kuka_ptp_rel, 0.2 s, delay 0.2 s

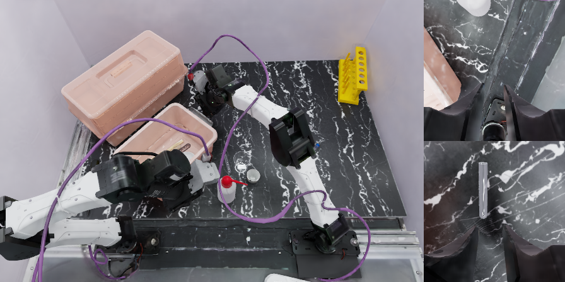R joints 35 141 123 -34 -11 -12, 475 60 57, 38 50 -78, 79 -62 -1, 29. L joints -69 56 64 -63 1 0, 76 101 209, 19 -52 -83, -94 -35 1, 26. Camera -176 11 941, 50 3 -86, 1 -100 -3

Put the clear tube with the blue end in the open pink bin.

R: PTP_REL {A1 -0.01, A2 0.08, A3 0.11, A4 -0.08, A5 -0.01, A6 0.00}
R: GRIP(29.9)
L: GRIP(25.7)
